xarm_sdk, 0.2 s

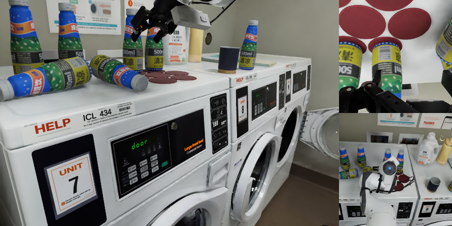R 741 -70 118, 68 2 -73, 3 100 6, 83. Camera 202 432 145, 61 -72 -33, -75 -66 5
arm.set_servo_cartesian([741.1, -70.0, 118.1, 175.7, 42.6, 175.6])
arm.set_gripper_position(835)

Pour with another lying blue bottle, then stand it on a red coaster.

arm.set_servo_cartesian([717.8, -29.7, 110.0, 176.6, 39.5, 175.7])
arm.set_gripper_position(833)
